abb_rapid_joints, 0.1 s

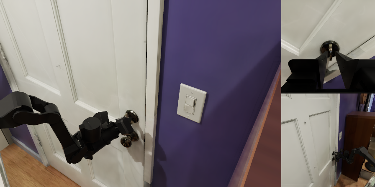R joints -13 164 83 77 -22 -46, 595 -77 -69, 99 14 -7, 15 -71 69, 22. Camera 200 -592 578, 52 58 -62, 75 -67 0
MoveAbsJ [-13.4,164.1,82.6,77.0,-21.7,-45.6], vmax, fine, tool0;
g_MoveTo 21.6;

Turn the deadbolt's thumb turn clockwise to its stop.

MoveAbsJ [-13.1,164.5,83.8,76.3,-21.1,-45.4], vmax, fine, tool0;
g_MoveTo 21.8;
